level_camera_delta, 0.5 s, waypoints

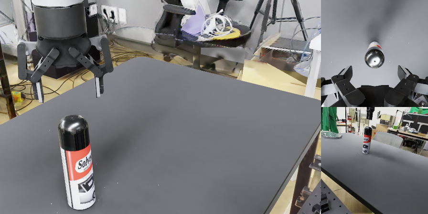R -151 303 606, 0 100 -1, 98 0 21, 85. Camera 535, 0 47 88, 100 0 0

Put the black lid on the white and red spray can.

R499497500500500500501
